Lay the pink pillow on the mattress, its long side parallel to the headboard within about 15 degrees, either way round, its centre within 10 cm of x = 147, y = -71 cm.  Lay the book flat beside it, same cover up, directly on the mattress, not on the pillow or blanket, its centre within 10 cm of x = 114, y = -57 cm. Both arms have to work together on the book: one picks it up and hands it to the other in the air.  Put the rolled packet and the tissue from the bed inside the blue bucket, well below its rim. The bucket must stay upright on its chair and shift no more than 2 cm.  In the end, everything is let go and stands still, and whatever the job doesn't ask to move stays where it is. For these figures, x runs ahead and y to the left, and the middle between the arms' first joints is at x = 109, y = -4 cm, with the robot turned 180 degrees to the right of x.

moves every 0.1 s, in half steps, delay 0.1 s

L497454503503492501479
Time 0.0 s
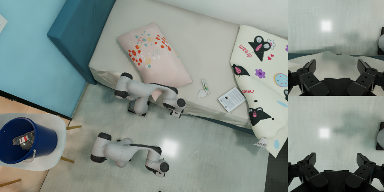C574 R528914214498600500405498530085e417829250 L569912332501600501404501530085e455830368

L495408509503486501479
L490368513505478502482
L485344515505476502491
L483340516508474503500
L483342516509474505500
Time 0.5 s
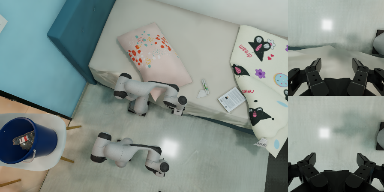C574 R528914214498600500405498530085e417829250 L568891334502600502402501520064e453831367

L484350518510472507500
L486354522510472507500
L486362532510470509500
L487368541510470509500
L483376556511468510500
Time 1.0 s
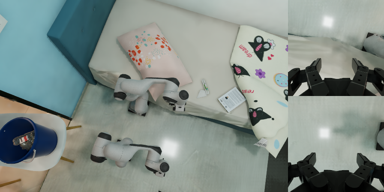C574 R528914214498600500405498530085e417829250 L564863338501600504400501503063e453830364

L481382565511466510500
L475390581511464510500
L471396592511464510500
L466404605510462509500
L462408613509462509500
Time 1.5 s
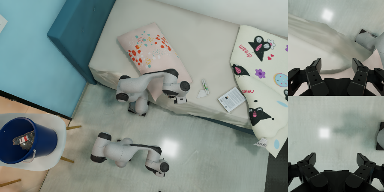C574 R528914214498600500405498530085e417829250 L558843353497600509401498483063e457828361

L460412618509460509500
L457414620509460509500
L463426608509464509500
L468438595508468508500
L470448585506472508500
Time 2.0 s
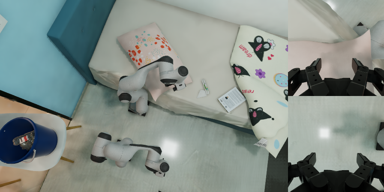C574 R528914214498600500405498530085e417829250 L550828374493599512408498461063e460827360

L482464558504480509500
L481468561504482509500
L478470569506480508500
L472468580506478508500
L467468589506478508500
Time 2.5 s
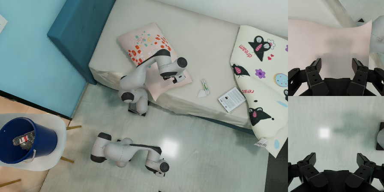C574 R528914214498600500405498530085e417829250 L545822388490599514415498447063e464826360

L464470592504478509500
L463474593504478509500
L465478594504478509500
L465482594504480509500
L465486594504480509500
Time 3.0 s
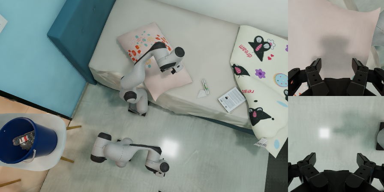C574 R528914214498600500405498530085e417829250 L539819404487598515423499436063e466825360

L475490566501486508500
L475492566501486508500
L473492573503484507500
L468492586503482507500
L476492570503486507500
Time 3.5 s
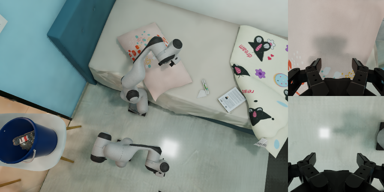C574 R528914214498600500405498530085e417829250 L533818419483597514432498426063e469824361

L478492573502486505500
L480492579505486507500
L478492589507484506500
L483492575504486505500
L484492568504488505500
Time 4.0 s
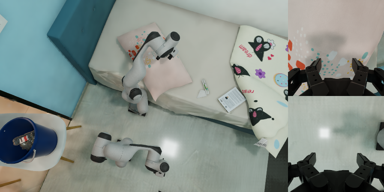C574 R528914214498600500405498530085e417829250 L528818431480597514440499420063e473823363

L487492560504490505500
L489492555504492505500
L489492549504494505500
L491492543504494505500
L493492538504496505500
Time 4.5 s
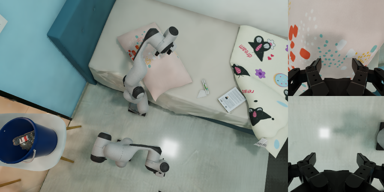C574 R528914214498600500405498530085e417829250 L526818439479597513445500416063e476822364

L493492534502496505500
L494492531502496505500
L494494531
L494494531502498504500
L494494527
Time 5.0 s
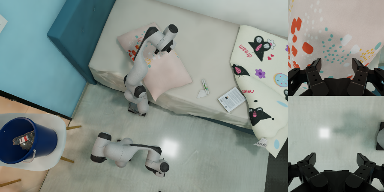C574 R528914214498600500405498530085e417829250 L525818442478597513448500415063e478822365

L496494521
L498494516
L501494513
L501494513
L500496511
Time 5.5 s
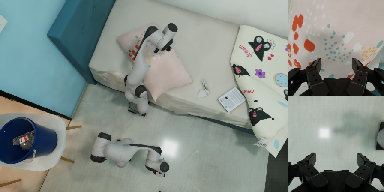C574 R528914214498600500405498530085e417829250 L524818444478597513448500415063e479822366

L500498509
L500498504
hold
hold
hold
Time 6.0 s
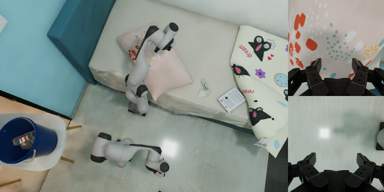C574 R528914214498600500405498530085e417829250 L525817445476596514448499415063e480822366

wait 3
L489524509
L478546520
L477566523
L478580520
L486566508
L493564499
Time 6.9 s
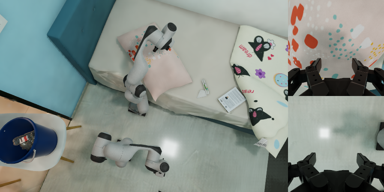C574 R528914214498600500405498530085e417829250 L521824450475596513448498415063e477823365

L499560492
L502558490
L503546488
L502540486
L504536485
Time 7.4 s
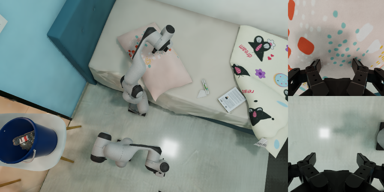C574 R528914214498600500405498530085e417829250 L520832451475596513447497415063e471824364

L504534485
L505534487
L503532488
L503532488
L503530488
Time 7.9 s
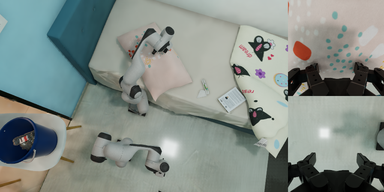C574 R528914214498600500405498530085e417829250 L521836450476596513446497416063e468824364

L503524488505498498460
L503518488505498498460
L504514485504496498460
L504512485504496498460
L503512488504496498460
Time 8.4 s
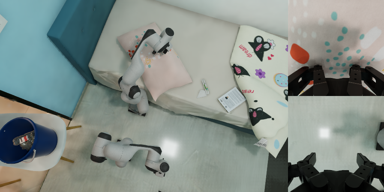C574 R528914214498600500405498530085e417829250 L521837450475596513447498416032e466825363

L504510489504498498468
L501508493501498497478
L499508494499498498485
L499508494497498499486
L500508496498498501487
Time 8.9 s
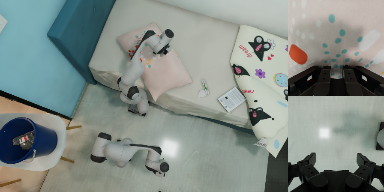C574 R528914214498600500405498530085e417829250 L521838450477596516447501415013e465825362

L502508495496498502487
L502508495
L502508495
L502508495
L502508495
L502508495
L502508495
L502508495
L502508495
L500508496
L500508496
L500508496
L500508496
L506468515
L512430536
L516426565496504502490
L521428587496508502490
